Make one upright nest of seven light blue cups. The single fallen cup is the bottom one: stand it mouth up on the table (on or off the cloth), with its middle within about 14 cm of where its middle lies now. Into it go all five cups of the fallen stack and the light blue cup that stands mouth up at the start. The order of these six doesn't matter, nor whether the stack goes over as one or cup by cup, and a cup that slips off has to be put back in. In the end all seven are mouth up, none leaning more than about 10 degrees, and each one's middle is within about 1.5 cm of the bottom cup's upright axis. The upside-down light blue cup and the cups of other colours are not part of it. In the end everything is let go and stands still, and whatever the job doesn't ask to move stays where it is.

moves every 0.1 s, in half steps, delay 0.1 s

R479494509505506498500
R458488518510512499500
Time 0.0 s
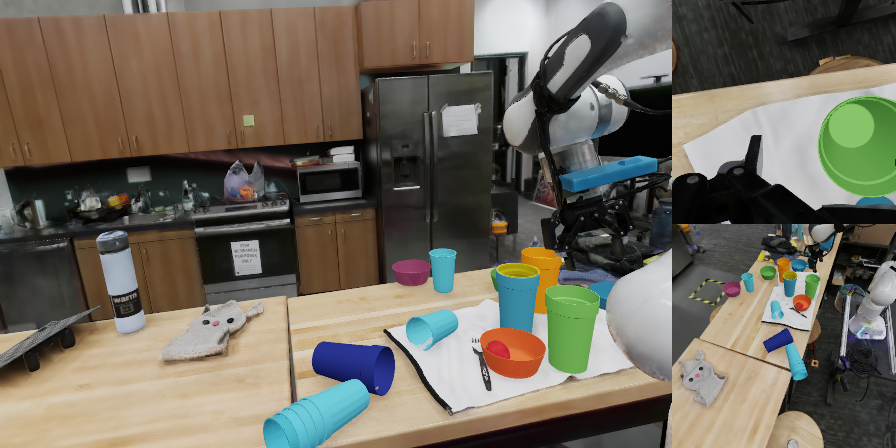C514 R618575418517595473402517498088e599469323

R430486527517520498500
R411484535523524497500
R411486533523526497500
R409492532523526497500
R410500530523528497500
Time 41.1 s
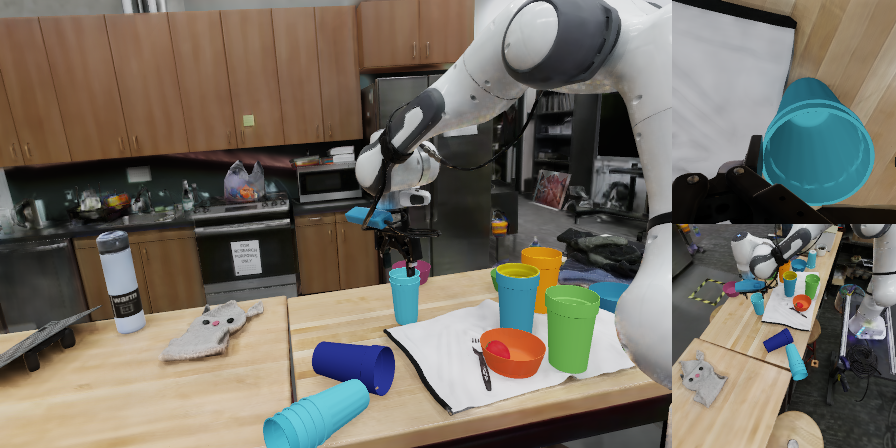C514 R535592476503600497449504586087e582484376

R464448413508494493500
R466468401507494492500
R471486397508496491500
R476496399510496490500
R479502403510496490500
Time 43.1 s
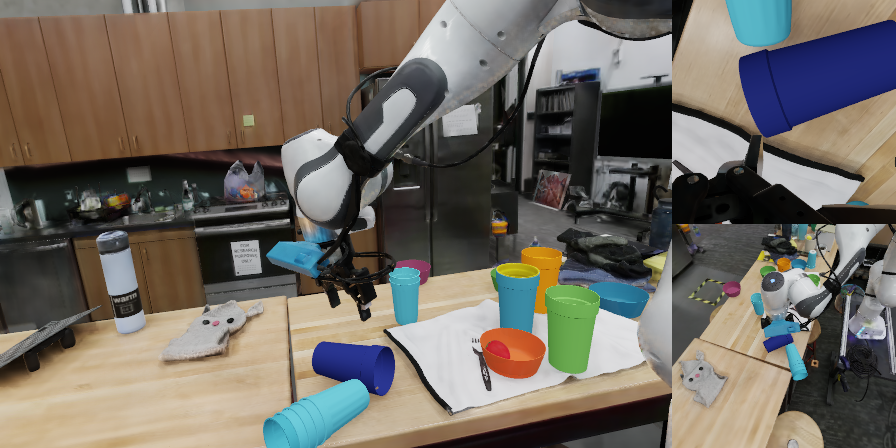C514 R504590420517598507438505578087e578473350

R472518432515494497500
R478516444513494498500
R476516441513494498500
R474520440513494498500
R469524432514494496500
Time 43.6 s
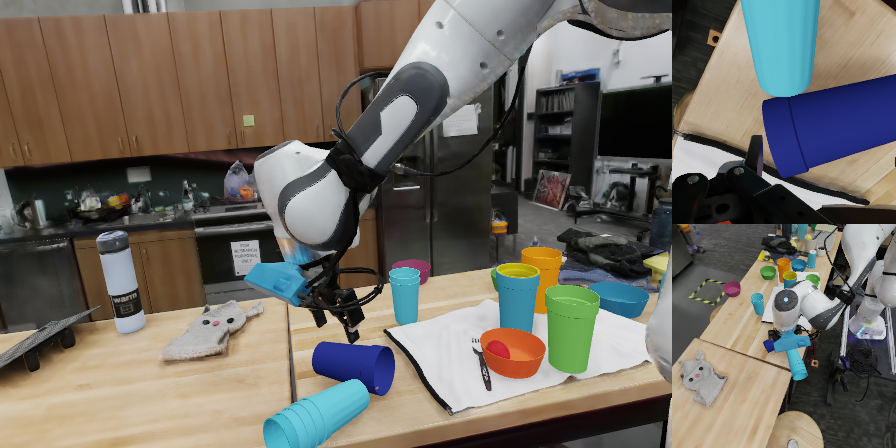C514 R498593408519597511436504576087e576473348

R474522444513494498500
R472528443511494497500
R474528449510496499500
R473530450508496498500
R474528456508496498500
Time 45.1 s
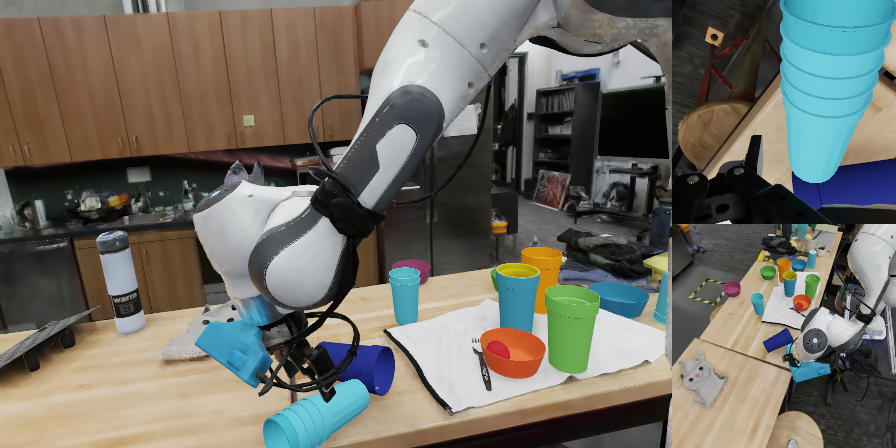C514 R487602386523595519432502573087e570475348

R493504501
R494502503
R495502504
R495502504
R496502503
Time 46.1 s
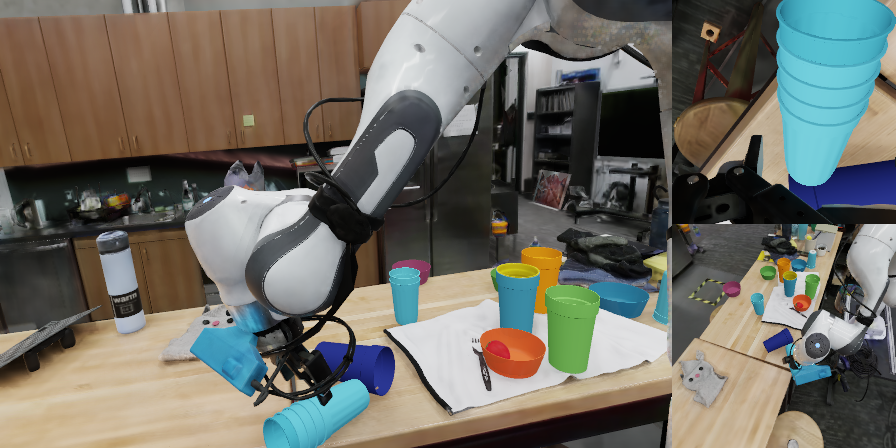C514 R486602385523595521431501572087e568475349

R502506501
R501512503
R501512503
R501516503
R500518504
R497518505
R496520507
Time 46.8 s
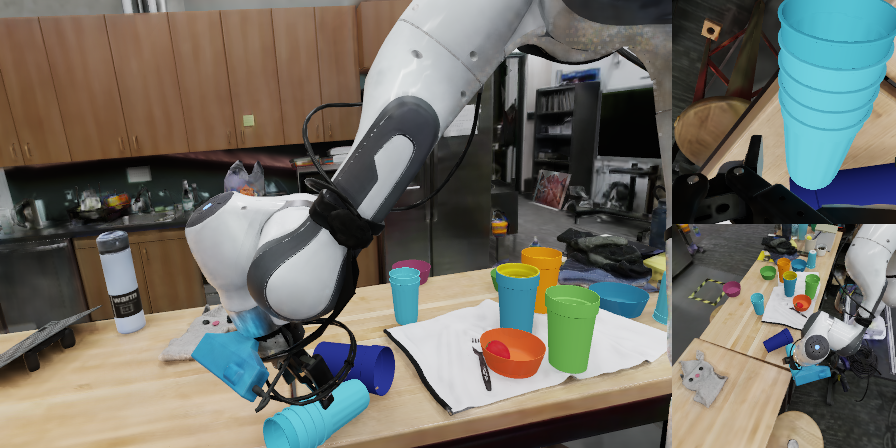C514 R486604385525594522431501572087e567476350

R496522507
R495522509
R493524508
R493524508499498506500
R493524505499498506500
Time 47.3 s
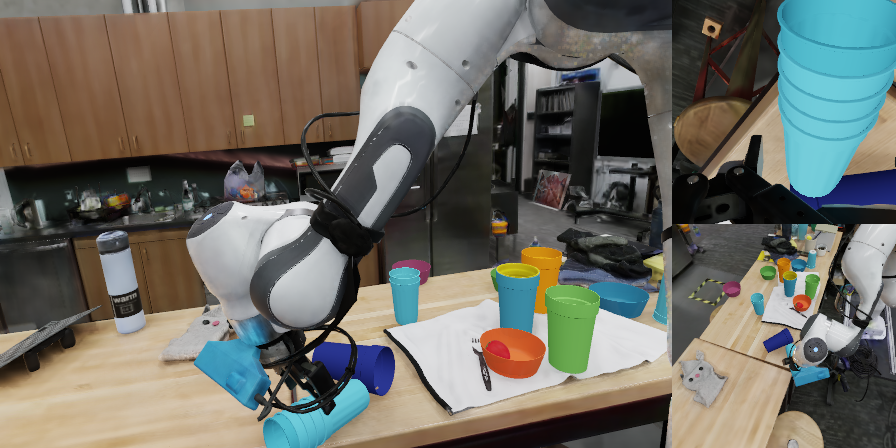C514 R487607386525594522431502572087e566477352

R495524504499498506500
R496524503
R496524503
R499524502
R499526502
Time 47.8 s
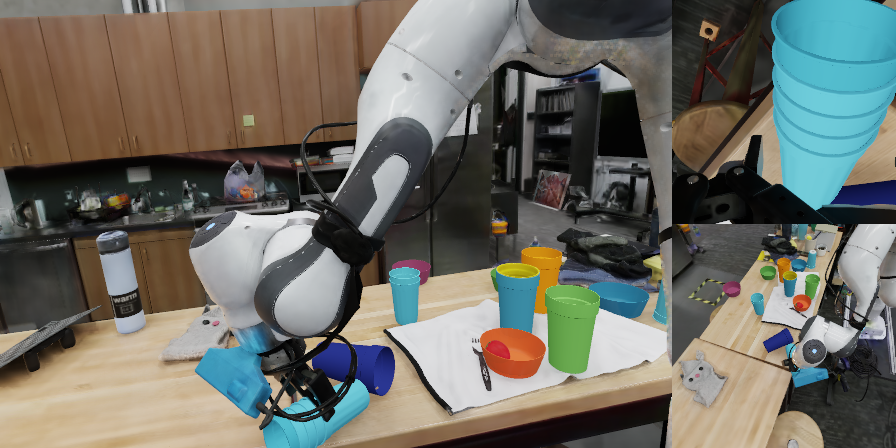C514 R486611386525594522431501572087e565478354

R499524502
R497526501
R497526501
R497524501
R497524501
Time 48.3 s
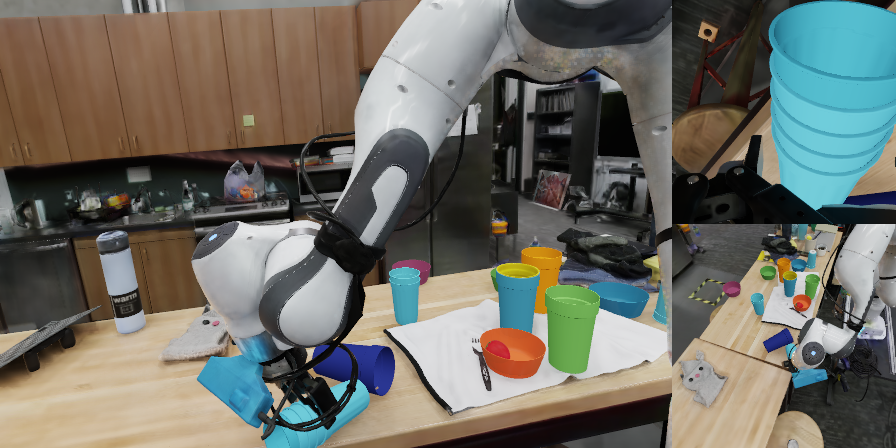C514 R486614387525594522431501572087e563480355

R497524501
R497524501
R497524501
R497524501
R497520501
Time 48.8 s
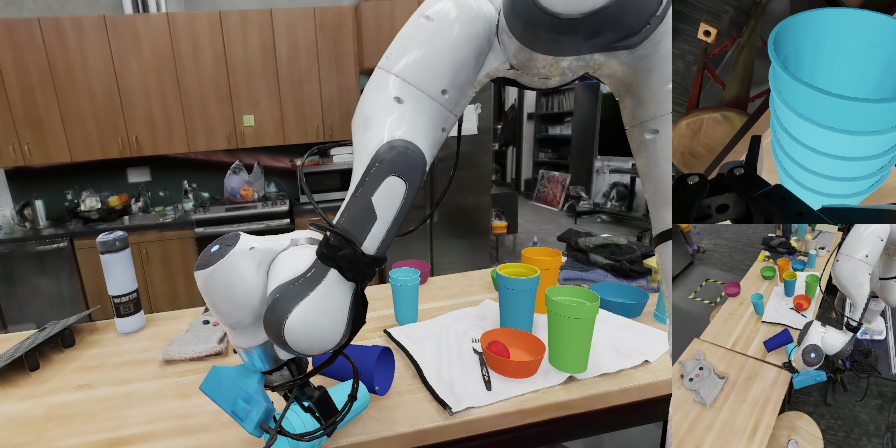C514 R486618387525594522431501572087e562481357

R497514501
R497508501
R496504500
R496504500
hold
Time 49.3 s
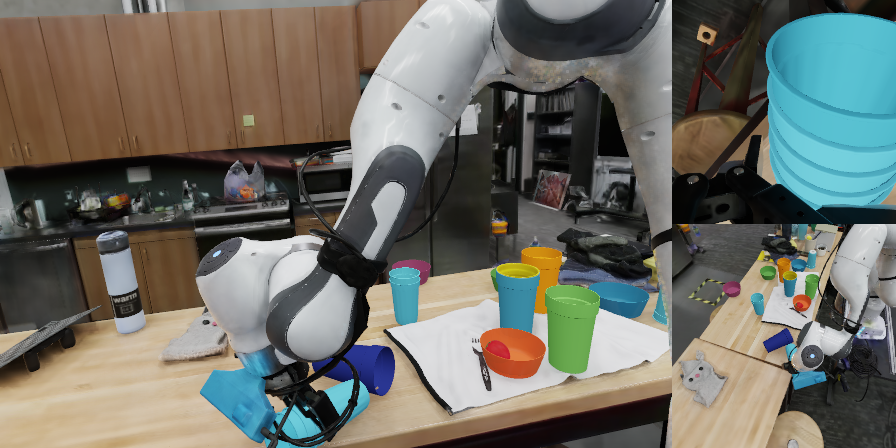C514 R486620387524595522431501572087e561482358

hold
R505502498
R505500498
R505500498
R503498499
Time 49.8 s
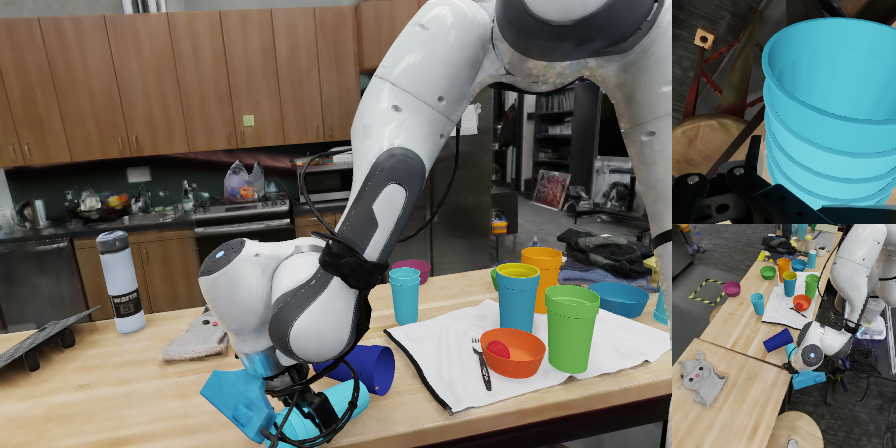C514 R485620387523595521430500572087e561482358

R502496501
R502496501
R502496501
R502496501
R502496501
R502496501
R502496501
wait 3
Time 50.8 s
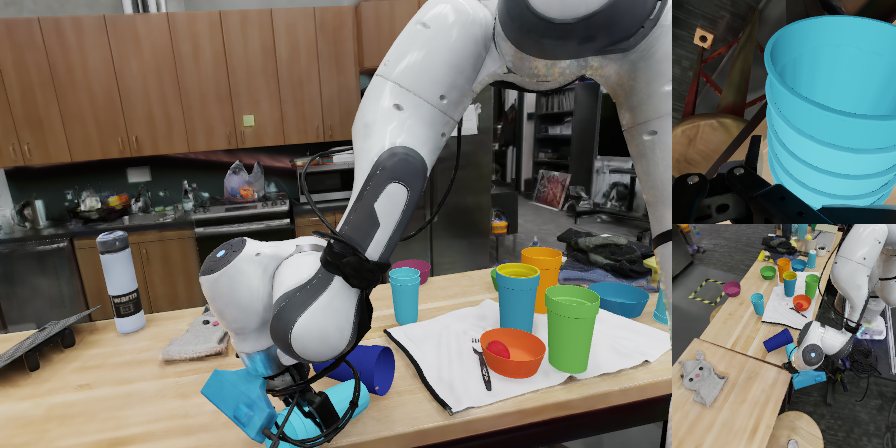C514 R486620387522595522430500572087e561481357

hold
hold
R500500500500500500460
R500500500500500500460
R500500500500500500460
R500500500500500500460
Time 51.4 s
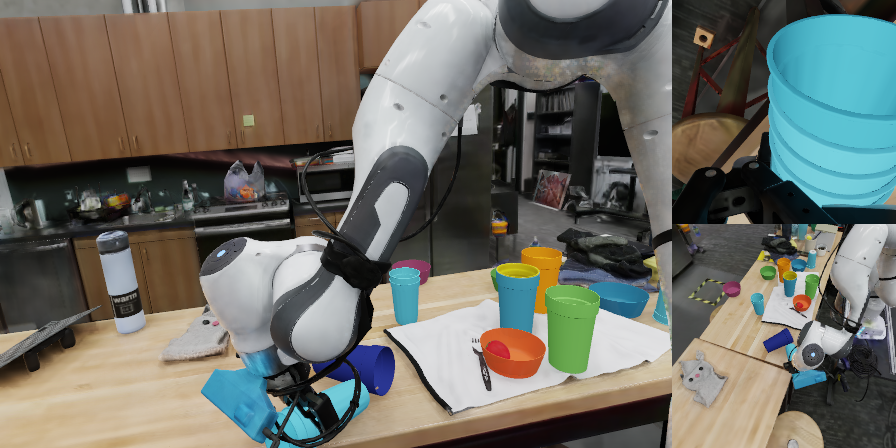C514 R486620387522595522430500572075e561481357

R500502500500500500460
R500502500500500500460
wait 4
R498480499499502502490
R497460498500504504490
R496424500497510514490
R497392501496516523490
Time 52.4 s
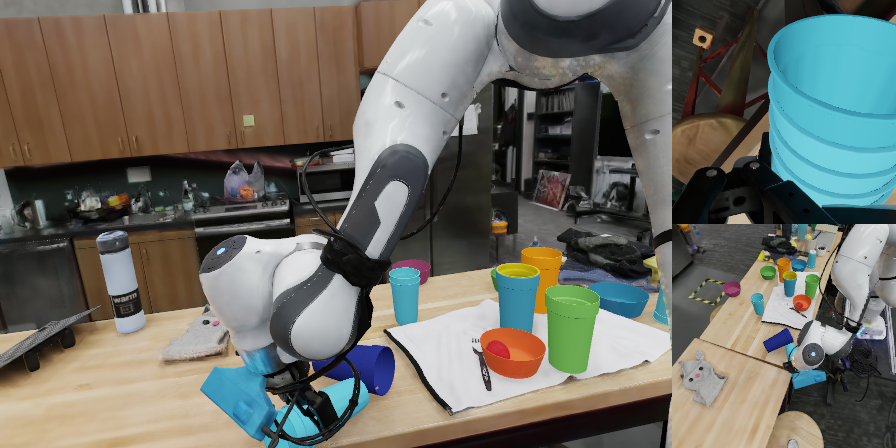C514 R485618387522595521431499573074e563480356

R507368508495522534490
R517358519496524539490
R531358531496526544490
R540364539498528545490
R547374551498528545490
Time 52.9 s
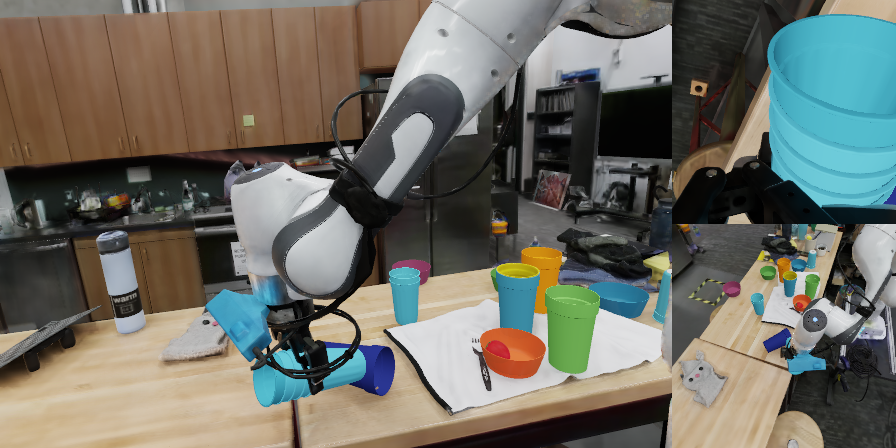C514 R484597390503599515446489583074e576472342

R551380561497528546490
R553392569497528546490
R554400576497530546490
R554410580497530546490
R553416582497528546490
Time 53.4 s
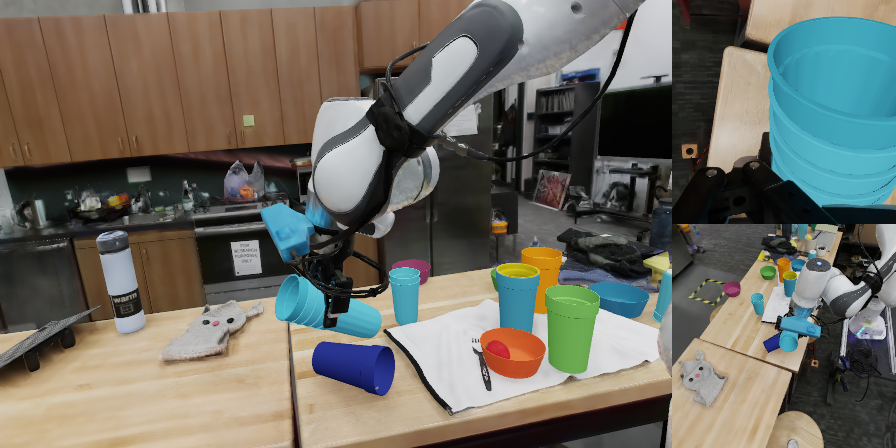C514 R493576403476596515470478593074e592469326

R547430577496524544490
R542440569496522539490
R531454556495518534490
R528460557496518532490
R526460560497518535490
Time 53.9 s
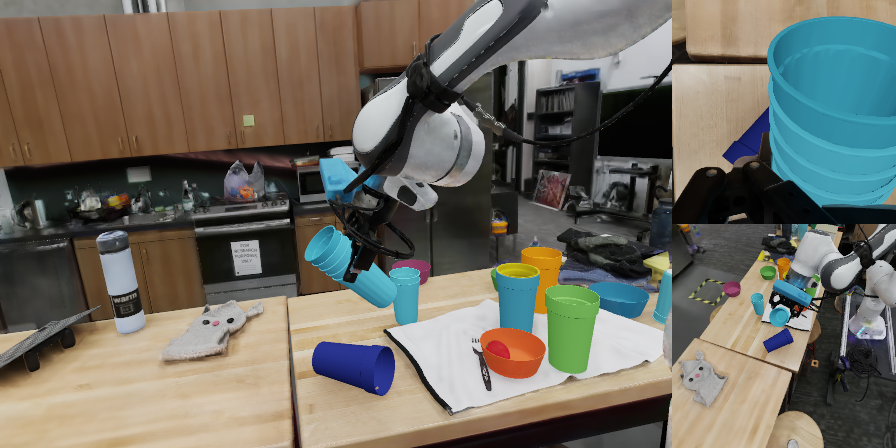C514 R503565419456588519493475597074e601469322

R524464559498516533490
R527466566498516533490
R530466569498518533490
R526468567497516530490
R526470572498518533490
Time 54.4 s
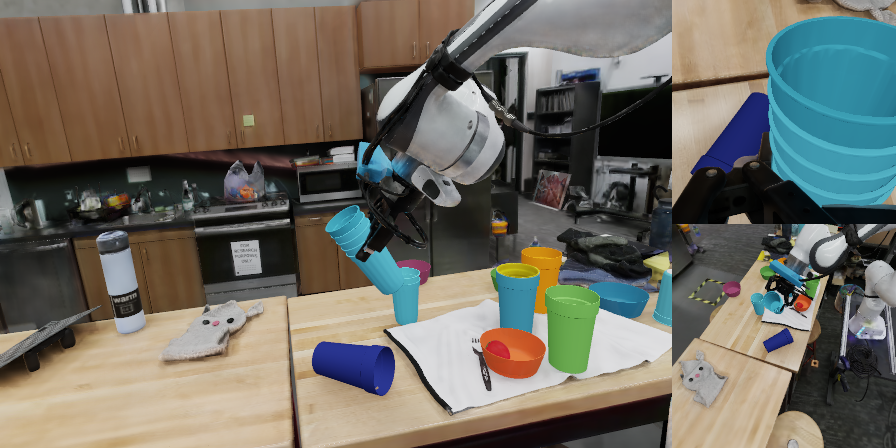C514 R511560432442578524511478597074e605469325

R524468580498518533490
R518470579499516531490
R519474589500518532490
R520478596499518534490
R517480592500516530490
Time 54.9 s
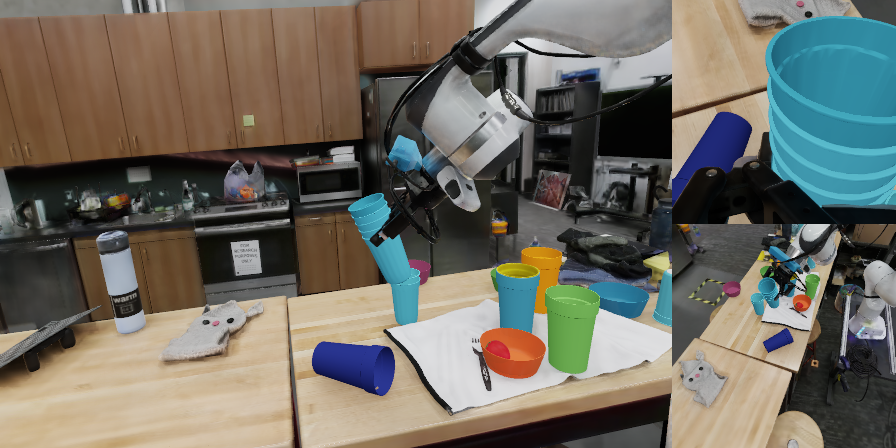C514 R521557445430564532530486594074e608469330

R519484598500516530490
R518486599499516531490
R516486598501516531490
R518492602501514526490
R516494598502510522490
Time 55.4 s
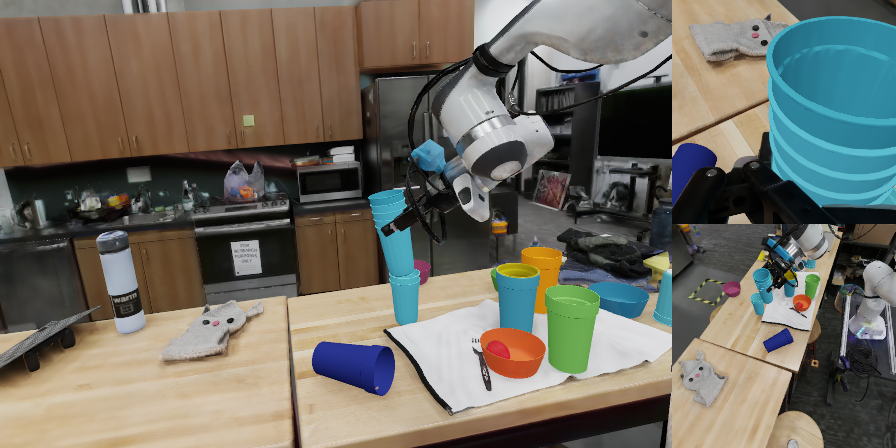C514 R528557457425553539543494590074e606469336

R513496592504506518490
R510496584504506514490
R503494568506504510490
R501492560505502507490
R500490553505500507490
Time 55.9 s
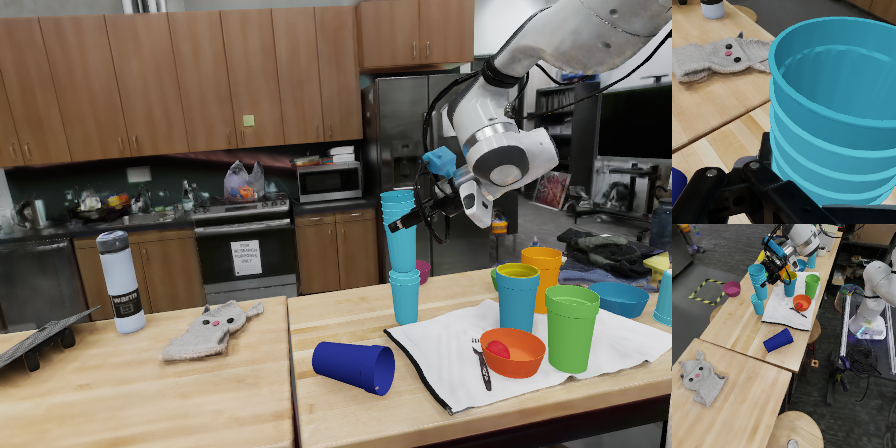C514 R533559468423546544549500587074e601469343

R501490551506498506490
R500490548506498506490
R500490546506498506490
R499490543506498506490
R499490543506498506490
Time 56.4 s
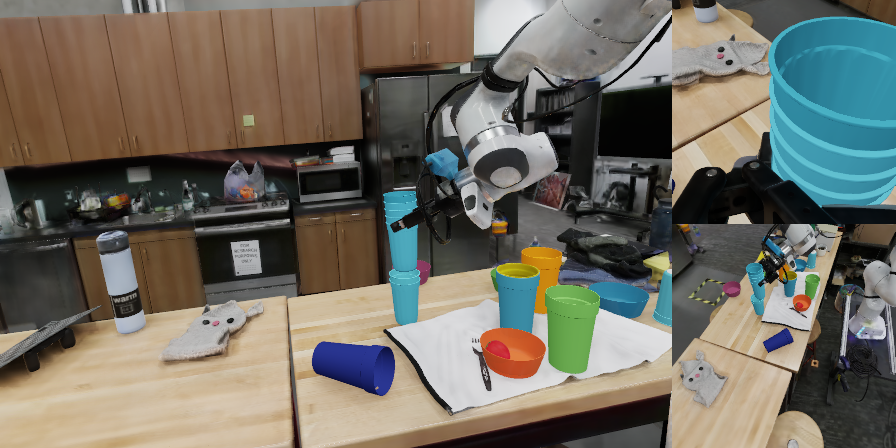C514 R535560472422545544550501587074e598470346

R498490540505498503490
R496488537505498503490
R493486533505498503490
R492484527505498503490
R491484525504498505490
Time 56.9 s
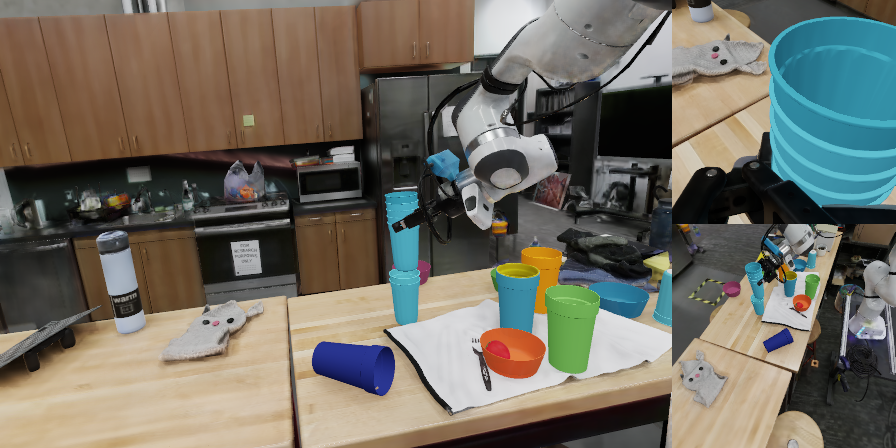C514 R536561475423545544550501587074e596470348

R491484525504498505490
R492484523504498505490
R493488521505498503490
R494494515
R495498509
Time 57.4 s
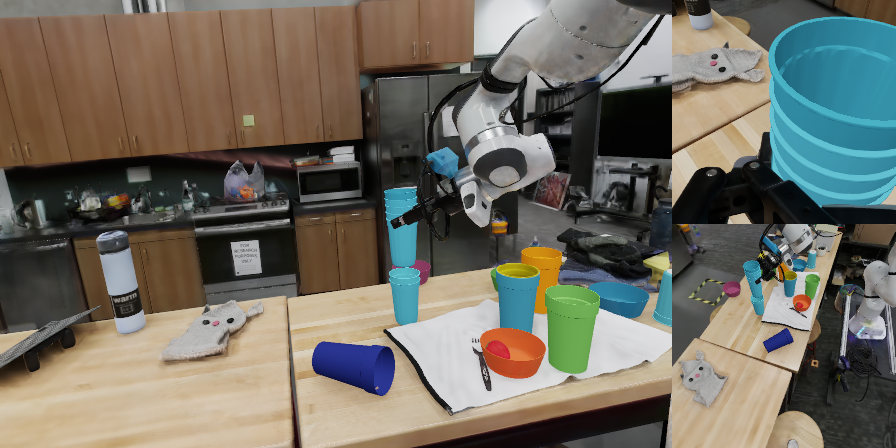C514 R535559477421543545550500587074e595470349

R496500503
hold
R497500496
R500498496
R502498497
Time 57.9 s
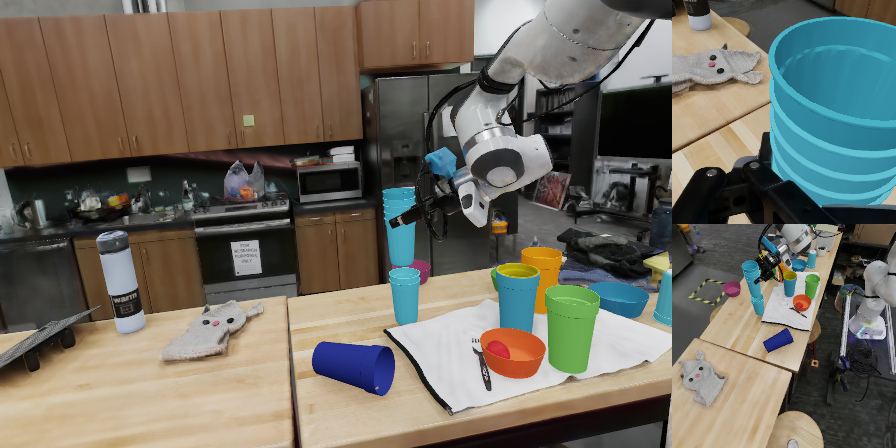C514 R534559478421543544549500587074e594471350

R502498497
R502498497
R500498496
R500498496
R500498496
R500498496
R500498496
R500498496
R502500497
R502500497
R502500497
R502502497
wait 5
R501508503
R502516505502500497490
R502532508
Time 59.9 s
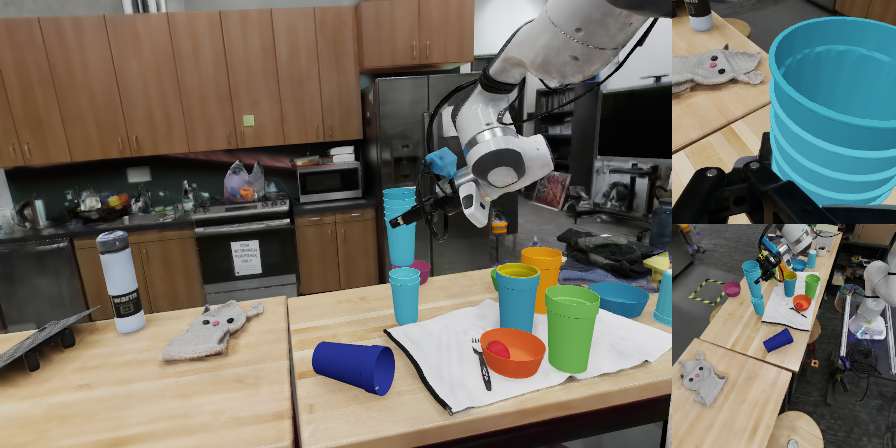C514 R535559478421543544549500587074e594471350

R501548510502498497490
R500568512
R498582512
R499592511
R497592510
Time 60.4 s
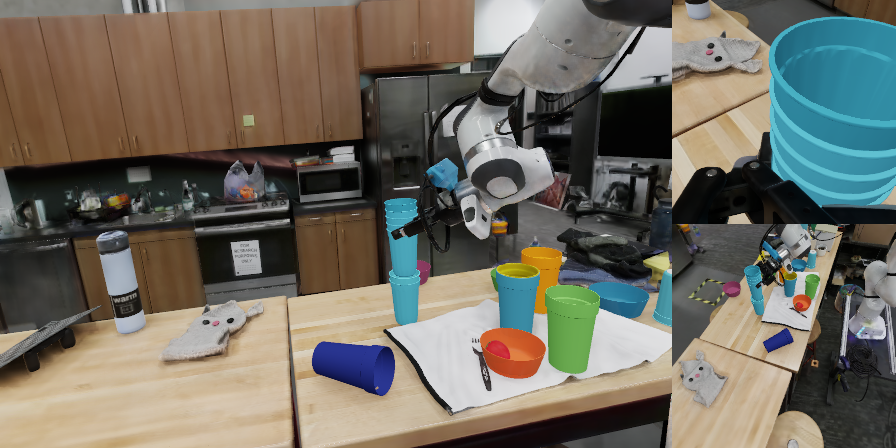C514 R535567477422543545549498587074e591472353

R497572510
R496562511
R496552511
R496546511
R496544511
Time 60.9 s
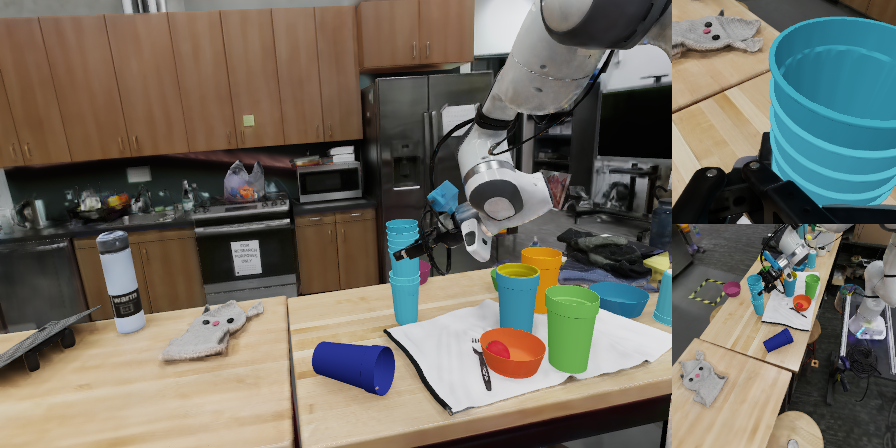C514 R536579477422544544548498587074e586474359

R496534511
R496530511
R496526511
R496526511
R496526511
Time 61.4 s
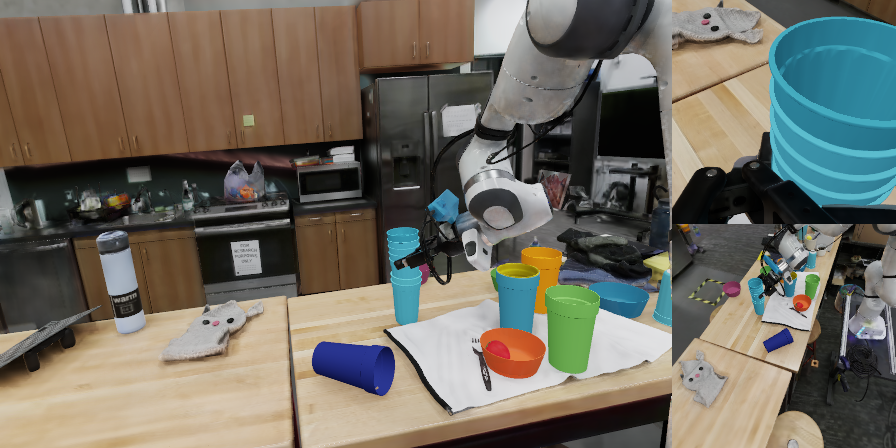C514 R536584477422544544548498587074e584475362

R496528511
R494526510
R496522511
R496516511
R496512511
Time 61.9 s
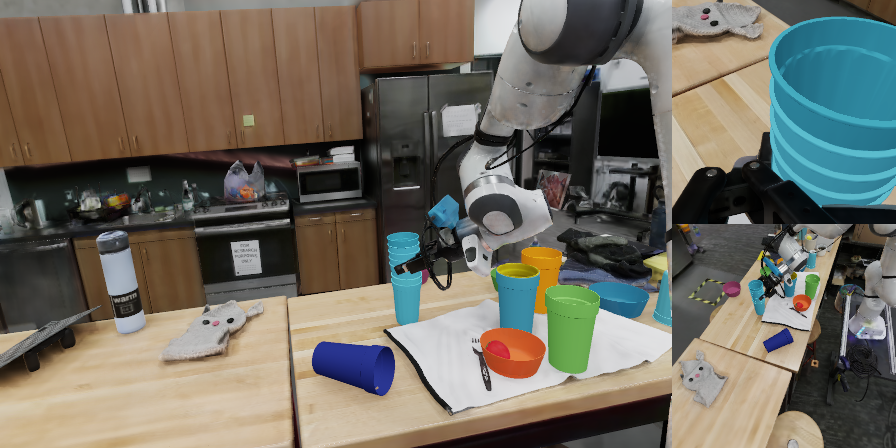C514 R536587476422544544548498587074e583476363

R495508513
R495508513
R495508513
R496508511
R496508511
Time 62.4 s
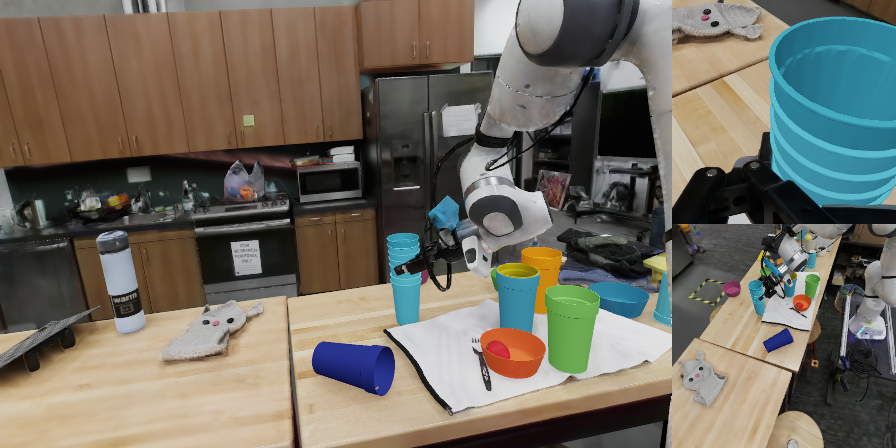C514 R536587477422544544548498588074e582477364

R498504508
R497502505
hold
hold
R501496498
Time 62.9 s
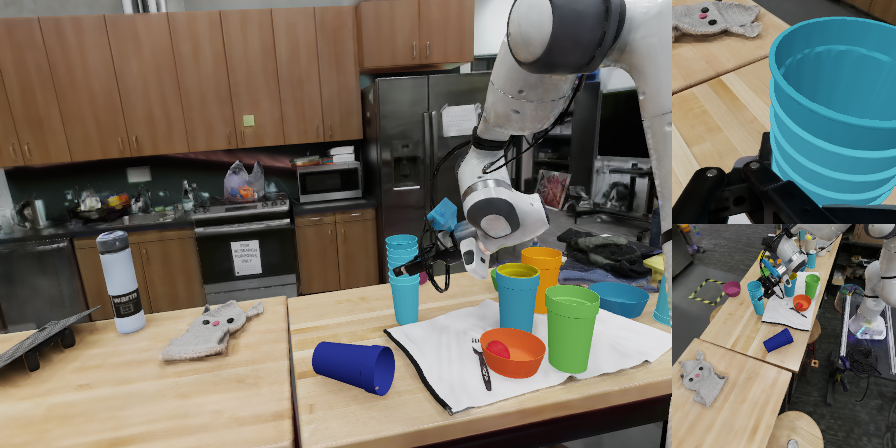C514 R535589478421544544548498588074e581478366

R502496497
R502496497
R502496497
R502496497
R502496497
R500496496
R500496496
R500496496
R500498496
R500498496
hold
R500500496
R500502496
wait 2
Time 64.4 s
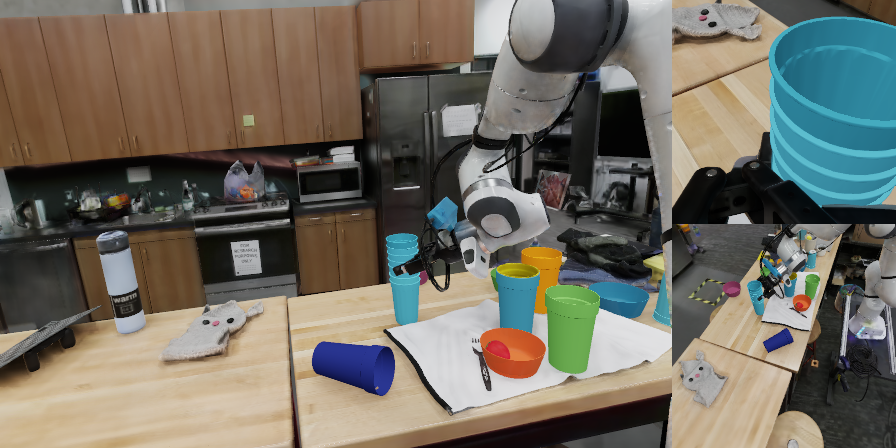C514 R535588478421543544548498588074e581478365

R500500500501500498514
R500500500501500498513
R500500500501500498513
R500502500501500498508
R500504500
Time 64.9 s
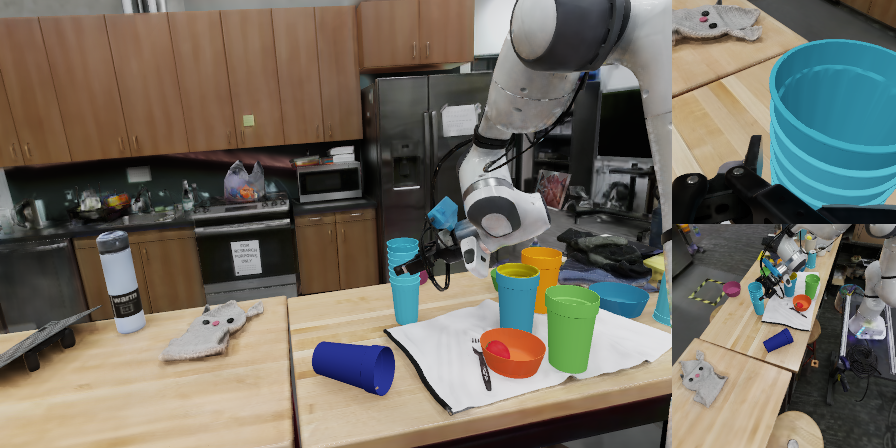C514 R535587478421543544548498588087e581477365

R501508498
R501508498
R502506501
R502504501
hold
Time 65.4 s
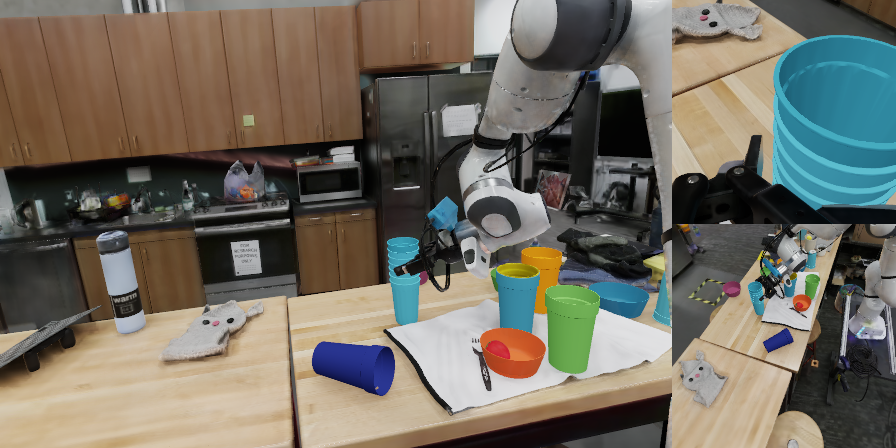C514 R535588478421543544548497588087e581477365

hold
R519492490
R537480479
R557468468
R567458462
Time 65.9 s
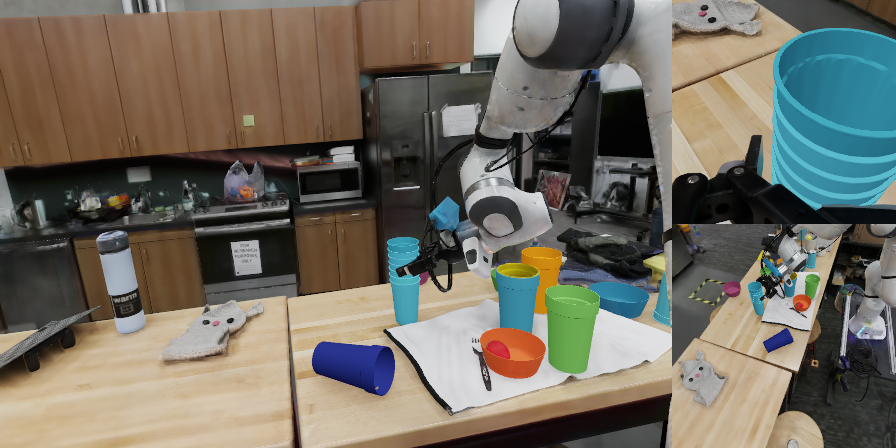C514 R537588477422544544548497588087e583477364

R565454461
R555458462
R535468469
R528474474
R523480479
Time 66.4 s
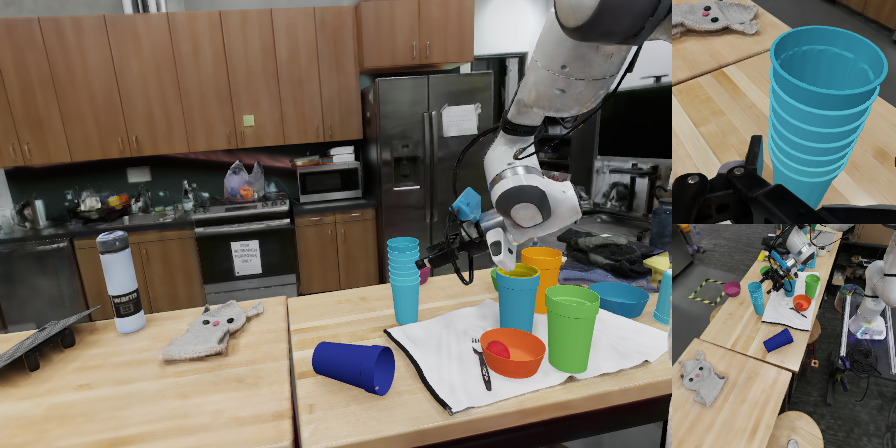C514 R547582472422544545548496587087e591473357

R522484480
R523484483
R522484485
R522484485
R524482486
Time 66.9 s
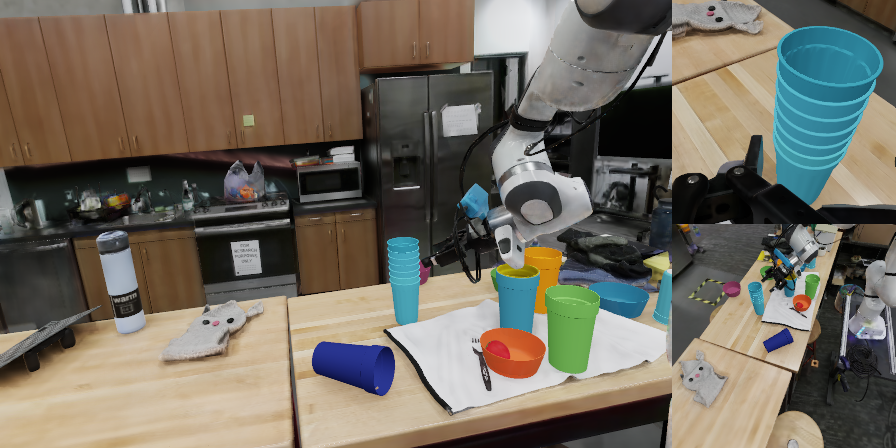C514 R550580470422544545548495588087e594472354

R520484488495502504500
R514486492495502504500
R510490494
R507494495
R506494497
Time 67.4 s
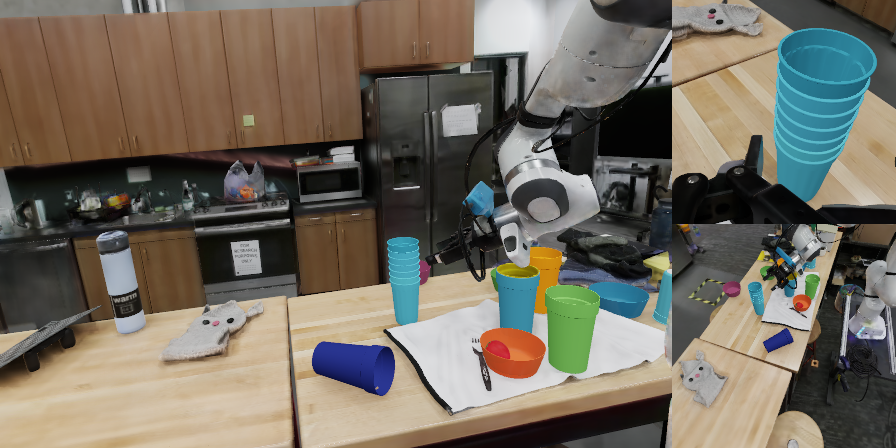C514 R552579468422543545548495588087e596471352

R508494498
R505494498
R505494498
R503496499
hold
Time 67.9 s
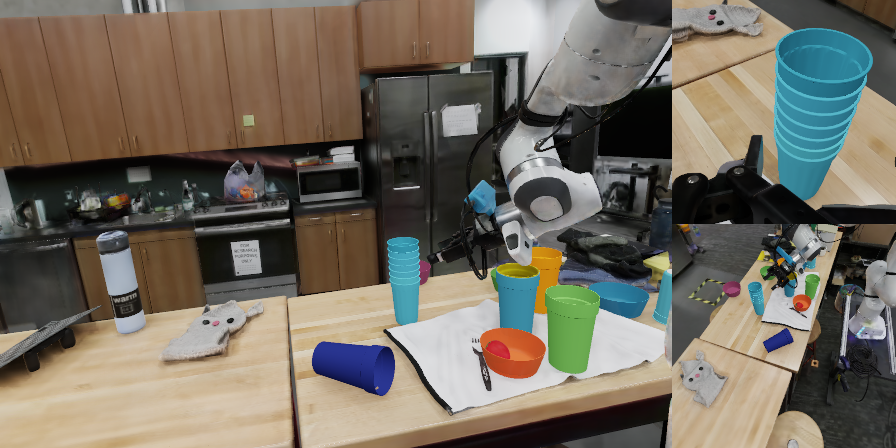C514 R553578468422543545549497587087e596471352

hold
hold
hold
hold
hold
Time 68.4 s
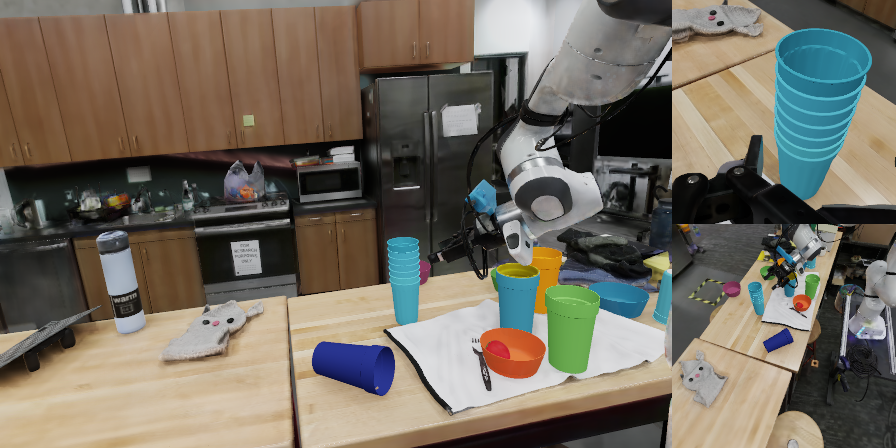C514 R553578468422543545549498587087e596471352

hold
hold
hold
hold
hold
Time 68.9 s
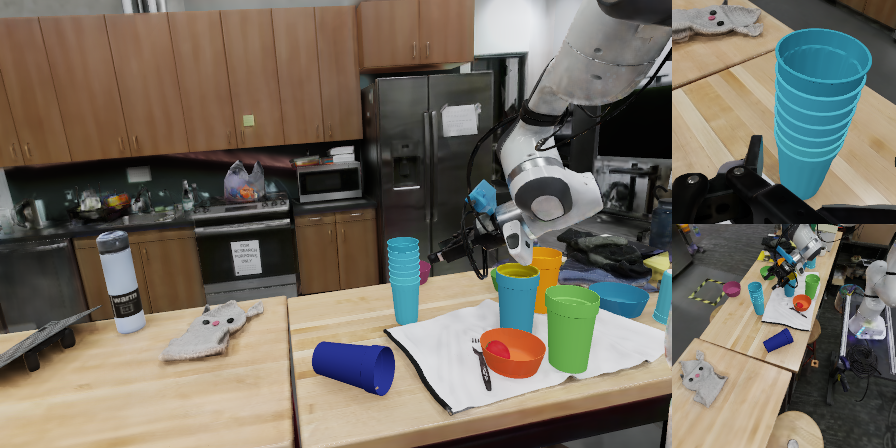C514 R553578468422543545549498587087e596471352

hold
hold
hold
hold
hold
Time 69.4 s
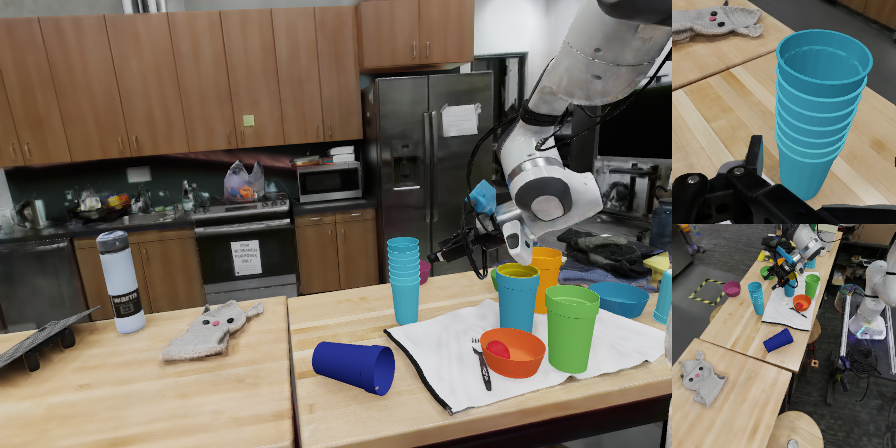C514 R553578468422543545549498587087e596471352

done
